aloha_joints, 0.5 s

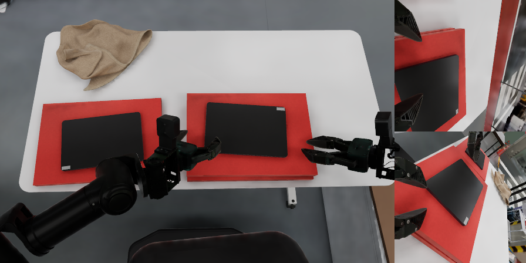R joints -5 -85 41 -96 -72 4 42, 364 -327 94, 34 74 -58, 67 -62 -40, 42. L joints -20 39 -54 -119 75 23 40, 415 -27 92, 63 -49 -61, -34 -87 35, 96. Camera 147 15 884, 33 -3 -95, -3 -100 2
[-0.346, 0.674, -0.945, -2.077, 1.303, 0.403, 0.707, 1.00, -0.091, -1.477, 0.719, -1.668, -1.248, 0.066, 0.737, 0.44]

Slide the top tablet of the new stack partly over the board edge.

[-0.683, 0.555, -1.036, -1.830, 1.272, 0.696, 0.355, 1.00, 0.221, -1.599, 0.988, -2.014, -1.803, -0.498, 0.568, 0.39]
